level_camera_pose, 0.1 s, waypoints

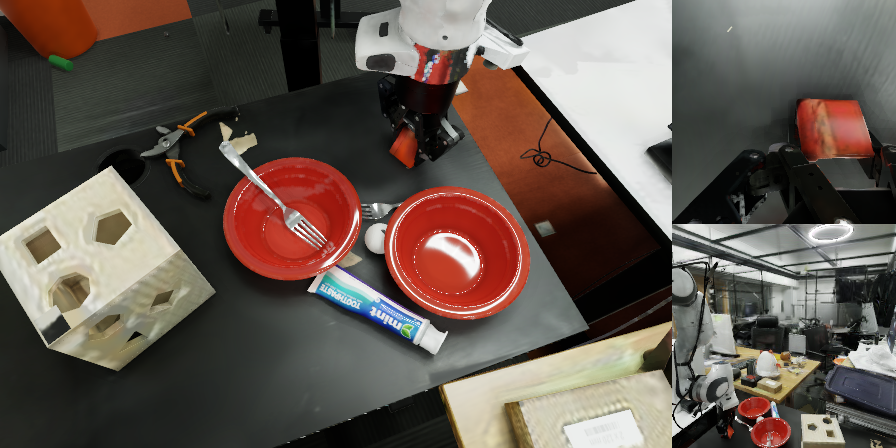R 105 518 387, 0 100 0, 62 1 -78, 44. Camera 534, -1 89 45, 100 1 0
R526629347500600500562501422044

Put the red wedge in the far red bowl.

R526615347500600501562501422004
